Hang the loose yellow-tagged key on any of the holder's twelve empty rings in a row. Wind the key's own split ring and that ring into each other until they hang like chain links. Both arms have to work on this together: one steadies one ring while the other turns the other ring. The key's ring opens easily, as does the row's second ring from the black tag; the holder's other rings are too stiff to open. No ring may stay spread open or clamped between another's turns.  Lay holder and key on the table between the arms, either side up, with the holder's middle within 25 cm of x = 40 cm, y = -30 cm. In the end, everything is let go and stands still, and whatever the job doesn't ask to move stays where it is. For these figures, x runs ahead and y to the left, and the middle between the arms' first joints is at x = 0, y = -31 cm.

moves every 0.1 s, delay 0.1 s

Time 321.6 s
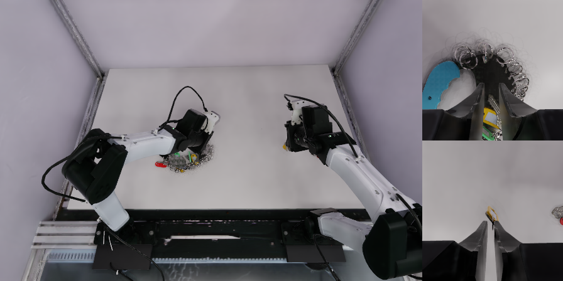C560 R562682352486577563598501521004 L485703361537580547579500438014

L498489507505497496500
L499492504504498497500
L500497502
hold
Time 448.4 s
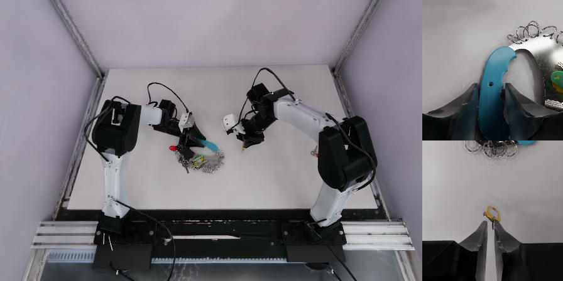C560 R525691354448585488481502598003 L488709368595522480481493402028

R523501501505499481498 L488510508504496508490
R520503500504499482498 L488510508504496508490
R518504499503499483498 L487510508504496508490
R514506499502500484498 L487510508504496508490
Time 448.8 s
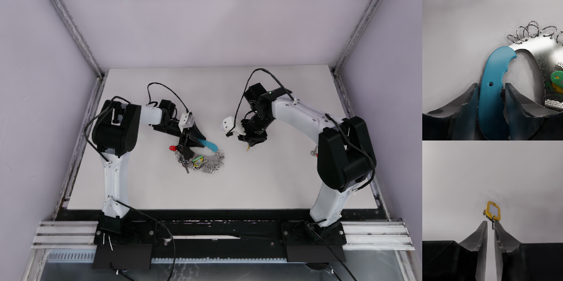C560 R530691355462592493480500598003 L488709368595522480481493402028

R511508498502500485498 L488510508504496508490
R505508497501501487498 L488510508504496508490
R500506496501501489498 L487510508504496508490
R494505496501501490498 L487510508504496508490
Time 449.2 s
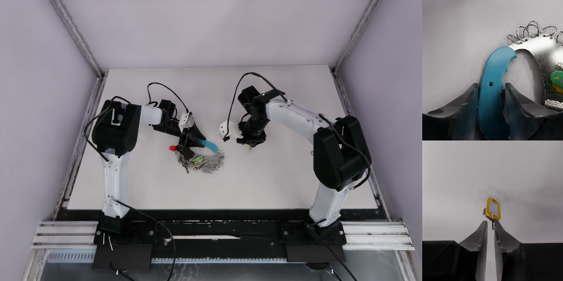C560 R531693355473596494479500598003 L488709368595522480481493402028

R489505495501501490498 L488510508504496508490
R487505494501501493498 L487510508504496508490
R487506494500502495498 L487510508504496508490
R488506495500503496498 L488510508504496508490
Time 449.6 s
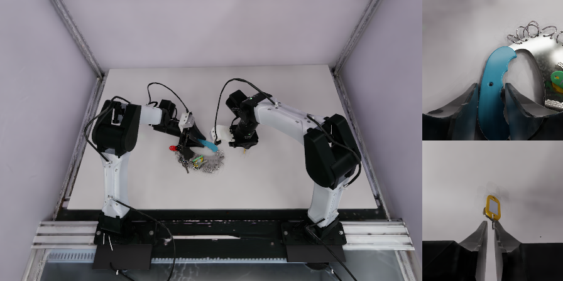C560 R526695354480598495478500597003 L488709368595522480481493402028

R486507497500503497498 L488510508504496508490
R484509496500502498498 L487510508504496508490
R483510496 L487510508504496508490
R484513497 L488510508504496508490
